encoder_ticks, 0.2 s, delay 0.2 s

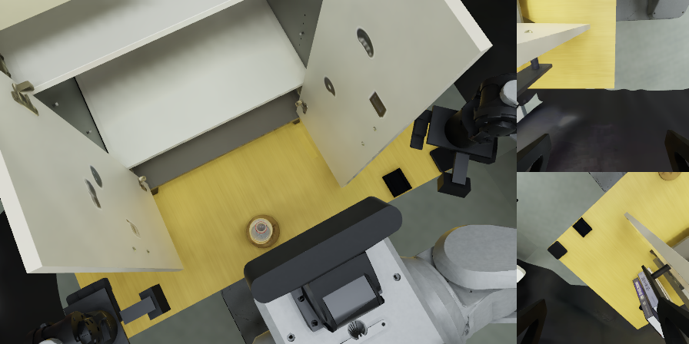R joints -47 -131 25 152 -34 14 78, 192 -319 593, 1 0 -100, 68 73 1, 89. L joints 60 118 -33 -153 31 41 90, 198 313 593, 2 1 -100, -100 3 -2, 89. Camera 159 69 1351, 19 -11 -98, -48 -88 0
1516,561,2335,3782,1667,2206,2932,89,2725,3392,1672,311,2396,2512,3069,89

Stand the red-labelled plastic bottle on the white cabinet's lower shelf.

1516,561,2335,3782,1667,2206,2932,89,2756,3438,1578,325,2448,2420,3032,89
